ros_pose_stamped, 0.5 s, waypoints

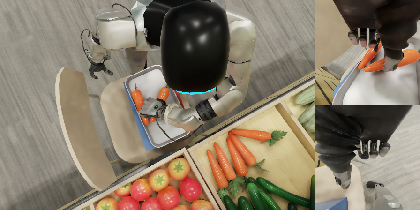R -47 -275 145, 30 55 -78, -1 82 57, 72, tips -17 -65 142, -16 -158 135, 5 -90 98, 16 -93 90, 31 -98 80. L 147 -70 265, 16 8 -98, -50 -85 -15, 55, tips -21 73 139, -20 143 134, -3 95 93, 11 100 86, 25 101 78. Camera 230 -67 1159, -11 1 -99, 10 100 0
right_pose: {position: {x: -0.0472, y: -0.2748, z: 0.1455}, orientation: {x: 0.039, y: 0.944, z: 0.295, w: 0.145}}
right_gripper: {position: 0.0720}
right_thumb: {thumb_x: -0.0167, thumb_y: -0.0649, thumb_z: 0.1421}
right_index: {index_x: -0.0163, index_y: -0.1580, index_z: 0.1353}
right_middle: {middle_x: 0.0046, middle_y: -0.0904, middle_z: 0.0985}
right_ring: {ring_x: 0.0163, ring_y: -0.0925, ring_z: 0.0903}
right_little: {little_x: 0.0314, little_y: -0.0980, little_z: 0.0803}
left_pose: {position: {x: 0.1474, y: -0.0701, z: 0.2649}, orientation: {x: -0.960, y: 0.265, z: -0.067, w: 0.060}}
left_gripper: {position: 0.0549}
left_thumb: {thumb_x: -0.0206, thumb_y: 0.0728, thumb_z: 0.1391}
left_index: {index_x: -0.0197, index_y: 0.1429, index_z: 0.1344}
left_middle: {middle_x: -0.0029, middle_y: 0.0953, middle_z: 0.0931}
left_ring: {ring_x: 0.0109, ring_y: 0.0995, ring_z: 0.0863}
left_little: {little_x: 0.0254, little_y: 0.1007, little_z: 0.0778}

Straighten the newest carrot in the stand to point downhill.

right_pose: {position: {x: -0.0474, y: -0.2750, z: 0.1456}, orientation: {x: 0.039, y: 0.944, z: 0.295, w: 0.145}}
left_pose: {position: {x: 0.1832, y: 0.0315, z: 0.3102}, orientation: {x: -0.984, y: 0.005, z: -0.128, w: 0.127}}
left_gripper: {position: 0.0582}
left_thumb: {thumb_x: -0.0205, thumb_y: 0.0729, thumb_z: 0.1391}
left_index: {index_x: -0.0196, index_y: 0.1427, index_z: 0.1344}
left_middle: {middle_x: -0.0030, middle_y: 0.0953, middle_z: 0.0929}
